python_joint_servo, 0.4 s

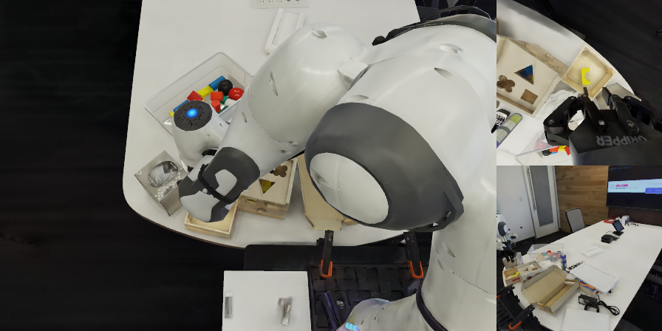R joints 39 27 7 -133 -10 161 31, 341 383 162, -1 0 -100, -39 92 0, 37. Camera -10 293 1008, 45 -2 -89, -1 -100 1
arm.servo_j([0.682, 0.476, 0.130, -2.326, -0.181, 2.802, 0.543])
arm.gripper.move(0.037)

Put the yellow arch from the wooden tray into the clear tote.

arm.servo_j([0.686, 0.529, 0.134, -2.266, -0.215, 2.786, 0.488])
arm.gripper.move(0.036)
